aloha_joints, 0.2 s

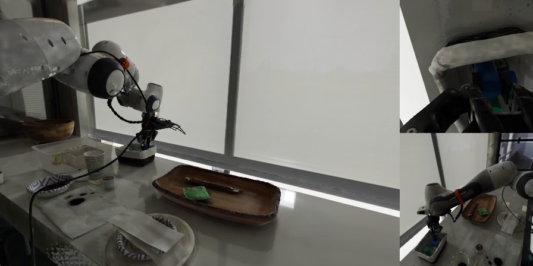R joints 8 63 19 -55 -4 123 -69, 750 307 94, 1 25 -97, -100 5 1, 29. Camera 1 -468 407, 85 49 -21, 50 -86 3
[0.147, 1.107, 0.329, -0.956, -0.071, 2.142, -1.209, 0.33]

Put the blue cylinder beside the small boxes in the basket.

[0.158, 1.126, 0.319, -0.930, -0.078, 2.141, -1.193, 0.00]
